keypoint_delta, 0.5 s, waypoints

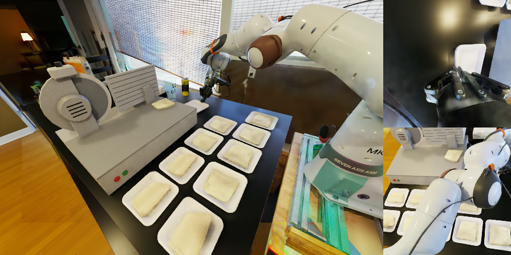R 64 441 914, -35 88 -31, -66 -47 -59, 12. Camera 473, -2 59 80, 100 4 0

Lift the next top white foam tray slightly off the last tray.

R500496500497498497504503502
